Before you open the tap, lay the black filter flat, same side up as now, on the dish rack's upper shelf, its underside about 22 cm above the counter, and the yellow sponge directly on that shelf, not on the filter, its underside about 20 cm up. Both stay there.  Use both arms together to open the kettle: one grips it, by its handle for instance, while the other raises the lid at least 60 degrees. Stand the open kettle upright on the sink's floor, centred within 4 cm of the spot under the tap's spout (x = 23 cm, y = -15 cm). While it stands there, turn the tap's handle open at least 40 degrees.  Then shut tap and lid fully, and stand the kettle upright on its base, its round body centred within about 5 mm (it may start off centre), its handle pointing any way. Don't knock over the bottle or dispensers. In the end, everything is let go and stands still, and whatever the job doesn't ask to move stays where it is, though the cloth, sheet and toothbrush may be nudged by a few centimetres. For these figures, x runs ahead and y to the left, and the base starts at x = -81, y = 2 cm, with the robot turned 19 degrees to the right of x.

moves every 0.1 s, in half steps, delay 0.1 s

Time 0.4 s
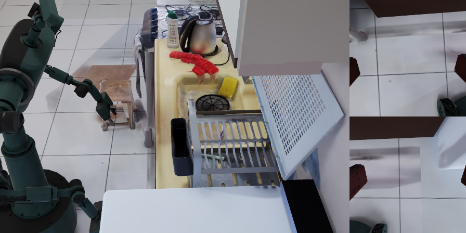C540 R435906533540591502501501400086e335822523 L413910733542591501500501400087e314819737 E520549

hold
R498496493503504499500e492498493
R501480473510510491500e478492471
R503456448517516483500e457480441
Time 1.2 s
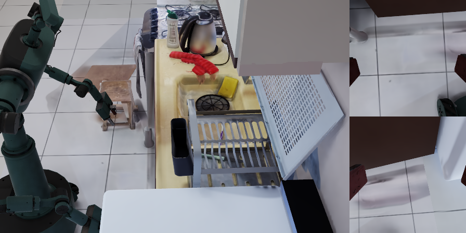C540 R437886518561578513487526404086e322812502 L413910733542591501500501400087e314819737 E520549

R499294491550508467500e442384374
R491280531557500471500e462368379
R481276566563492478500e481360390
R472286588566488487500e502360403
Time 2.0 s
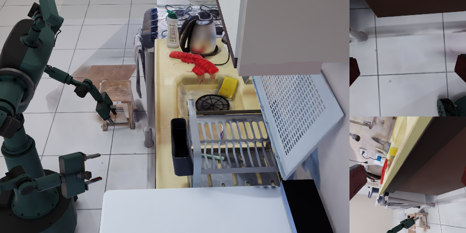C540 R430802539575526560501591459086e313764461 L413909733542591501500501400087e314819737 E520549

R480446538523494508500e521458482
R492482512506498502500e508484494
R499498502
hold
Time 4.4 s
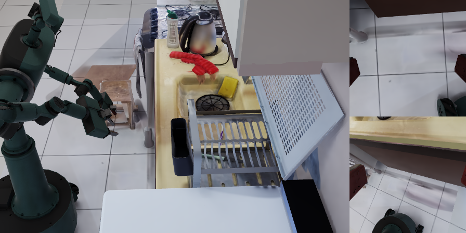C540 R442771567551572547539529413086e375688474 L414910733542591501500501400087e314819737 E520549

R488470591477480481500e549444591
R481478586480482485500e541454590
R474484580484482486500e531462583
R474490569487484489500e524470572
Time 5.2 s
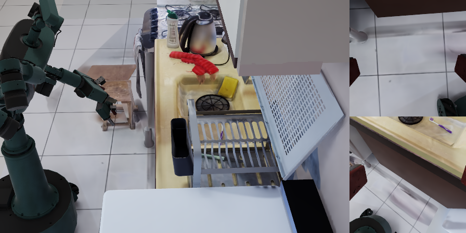C540 R437761596557570543560500420086e387672503 L413910733542591501500501400087e314819737 E520549

R496504501
R496504499
R497506501
R497506501
R496504499
hold
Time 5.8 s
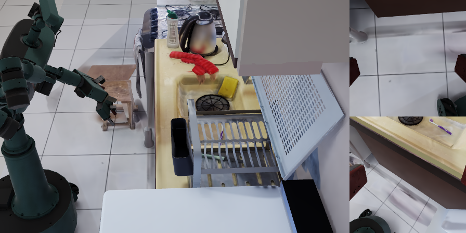C540 R436761597557570542560500420086e388672504 L413910733542591501500501400087e314819737 E520549

hold
hold
L506492506499500496500e497498509
L524462521499504485500e484488533
L544420532498510470500e474476563
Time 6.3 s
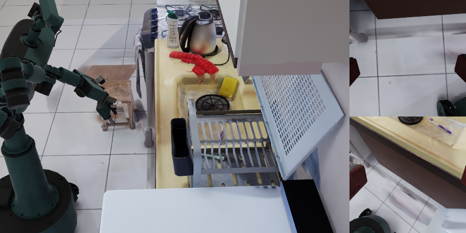C540 R436762597557570542560500420086e388672504 L415907734545589501500501400087e313818739 E520549

L558378529495514458500e465462589
L561338506489522452500e465446608
L557304469482532447500e471432619
L538280428474540447500e481422621
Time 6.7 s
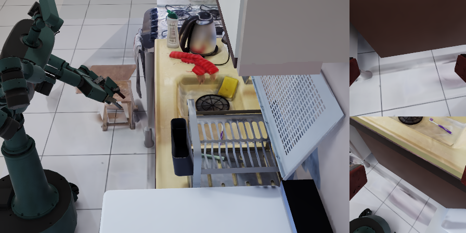C540 R436762597557570542560500420086e388672504 L429876737572569487486496401087e307809758 E520549

L509270395468546453500e496416615
L482272375461548459500e511416608
L460288372459546467500e522422590
L446318388464540477500e526434571
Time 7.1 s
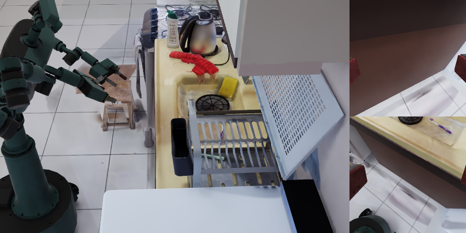C540 R436762597557570542560500420086e388672504 L431832717580536452455483412087e306794780 E520549

L448364418471532486500e525452551
L468422453484520492500e517472529
L489474483494506498500e507490511
L497496497
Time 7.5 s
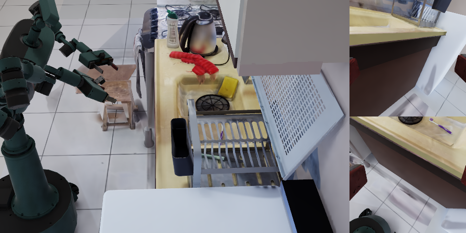C540 R436762597557570542560500420086e388672504 L421801699569512429433473430087e311783791 E520549

hold
hold
hold
L502500501501502498500e505498504
L503498499504504495500e513494511
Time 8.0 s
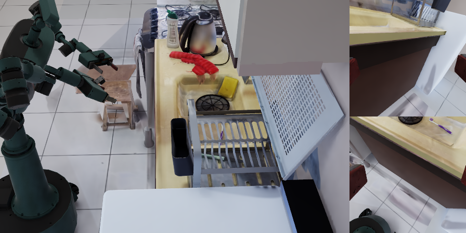C540 R436762597557570542560500420086e388672504 L421801698569513429433473431087e311782792 E520549

L503496497509508493500e523488519
L506494496512514489500e539482528
L508492494517518482500e550476532
L511488493523522476500e562470536
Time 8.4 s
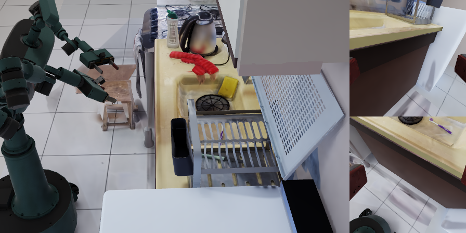C540 R436762597557570542560500420086e388672504 L422800698564513425427482434087e317779796 E520549

L512484489524526474500e573460540
L513482488527528471500e584450540
L515480488529532470500e591440538
L515478486532536469500e597428532
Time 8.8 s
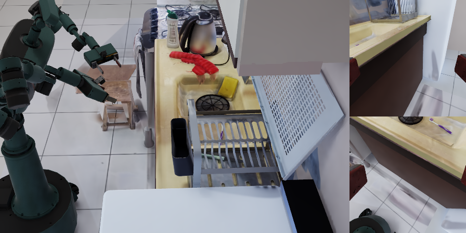C540 R436762597557570542560500420086e388672504 L425796696552517416414510449087e333770804 E520549

L514474484535538466500e602418525
L512470483538542464500e603406515
L512470483540544463500e603398502
L513468481542544464500e599390490
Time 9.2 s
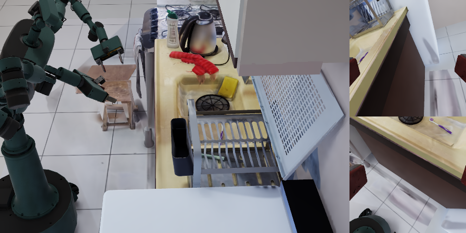C540 R436762597557570542560500420086e388672504 L428790693532530410411543483087e354751808 E520549

L510466476544546465500e599382477
L514460479545546461500e587376463
L512462479547544463500e577376449
L508462477548544466500e567376436
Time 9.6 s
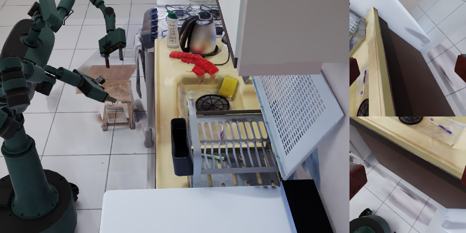C540 R436762597557570542560500420086e388672504 L430783688513553416428563529086e373726802 E520549

L505460474548544466500e557378422
L503462473549540468500e545384414
L502464471549538468500e533390406
L500464470547536468500e522398400
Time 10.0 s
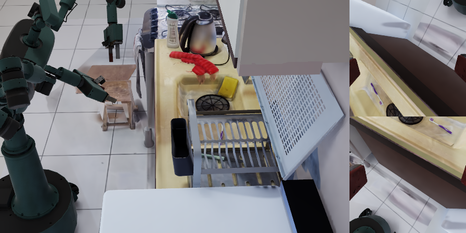C540 R436762597557570542560500420086e388672504 L431776683506575434455561565086e384704789 E520549

L496466469546534472500e510408398
L492470468545530473500e505418396
L490472469543526475500e498430397
L490476469538526475500e491442404
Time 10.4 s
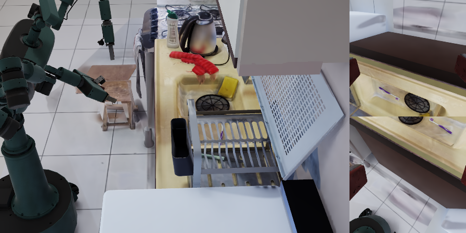C540 R436762597557570542560500420086e388672504 L430768676513593465489537592086e387682764 E520549

L490480469535522478500e487452409
L488484473530518481500e485462416
L487486476527516482500e483470426
L488490479524512487500e486478438
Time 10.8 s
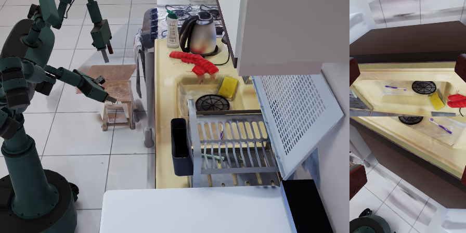C540 R436762597557570542560500420086e388672504 L427764670522596483507515599086e385673747 E520549

L491494484517510489500e488484449
L491496488512506491500e490490467
L496496492508504496500e497496478
Le499498491
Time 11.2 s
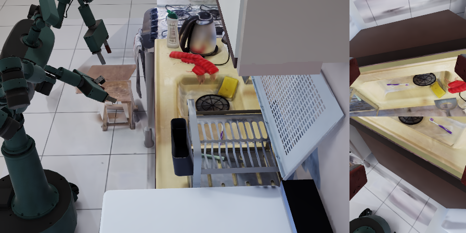C540 R436762597557570542560500420086e388672504 L425763667530595494515501599086e382669737 E520549

hold
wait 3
B504502500
B509504501
B513505501
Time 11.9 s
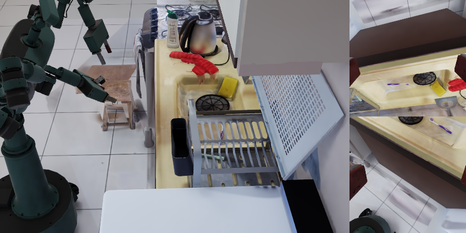C540 R436762597557570542560500420086e388672505 L426762667530595495516500599086e382669736 E520549

B517506501
B517507501
B518507501
B517507501
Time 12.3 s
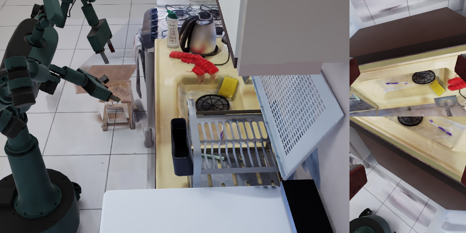C540 R440762598557570542560500420086e391672506 L429762668530595496516500599086e385669737 E520549

B517507501
B517507501
B517507501
B518507501
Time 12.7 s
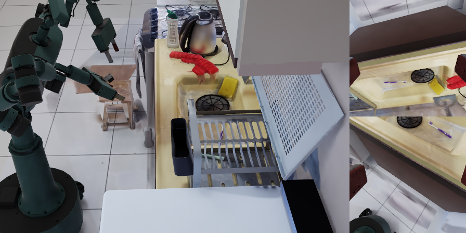C540 R445762600557570542560500420086e396672508 L434762670530595496516500599086e391669739 E520549

B518506501
B518506500
B517506501
B517507501
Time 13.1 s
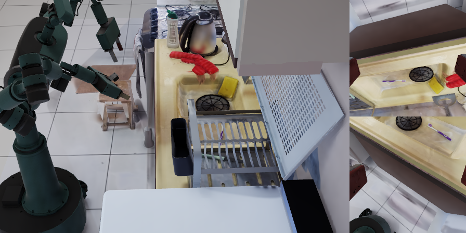C540 R449762602557570542560500420086e401672510 L439762672530595496516500599086e395669741 E520549

B517507501
B517507501
B517507501
B517507501
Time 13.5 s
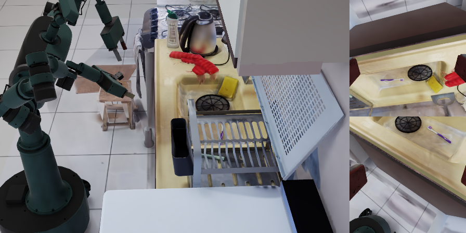C540 R454762604557570542560500420086e406672512 L443762674530595496516500599086e399669743 E520549

B517507501
B517507501
B518507502
B518507502
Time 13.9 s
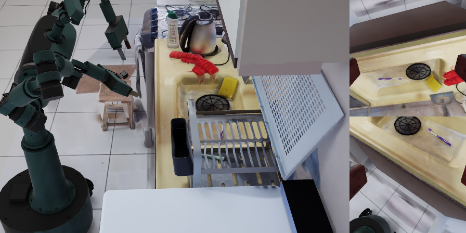C540 R458762606557570542560500420086e410672513 L447762676530595496516500599086e403669745 E520549

B518507501
B517507501
B517507501
B517506501
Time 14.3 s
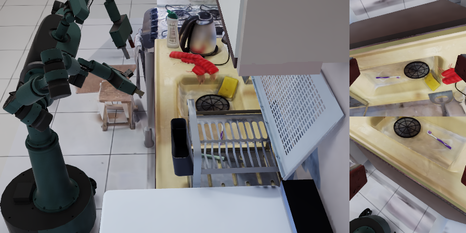C540 R463762609557570543560500420086e415672516 L452762678530595496516500599086e408669747 E520549

B517506501
B517506501
B517507502
B517507502
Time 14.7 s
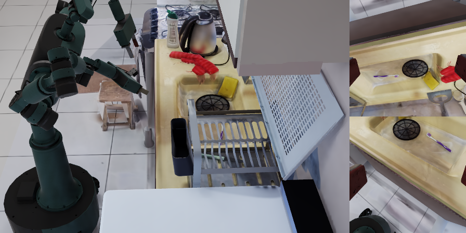C540 R467762611557570543560500420086e420672518 L456762680530595496515500599086e412669749 E520549

B517507501
B518507501
B518507501
B518507501
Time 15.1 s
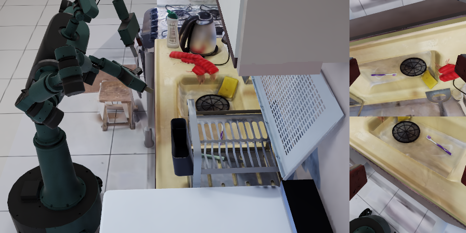C540 R472762613557570543561500421086e424672520 L460762682530595496515500599086e416669751 E520549

B517507501
B517507501
B517507501
B517507502
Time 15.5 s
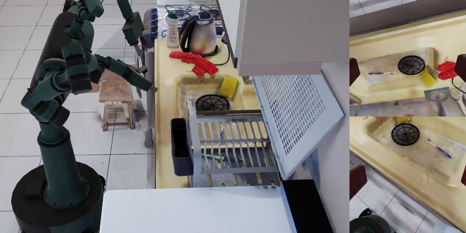C540 R476762615556570543561500421086e429672522 L465762685530595496515500599086e420669753 E520549

B517507502
B517507501
B517506501
B518506501
